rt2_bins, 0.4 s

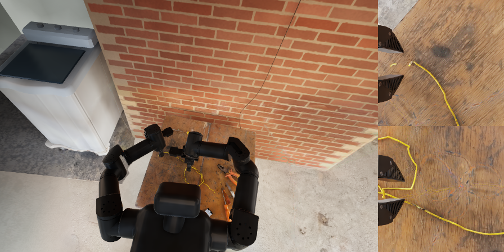R 434 -29 39, 1 0 -100, 99 -11 0, 29. L 516 183 29, 0 1 -100, -81 -58 0, 38. Camera -118 -45 1323, 56 3 -83, 9 -100 2

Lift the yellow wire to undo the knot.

0 128 128 121 128 128 128 198 128 128 121 128 128 128 168
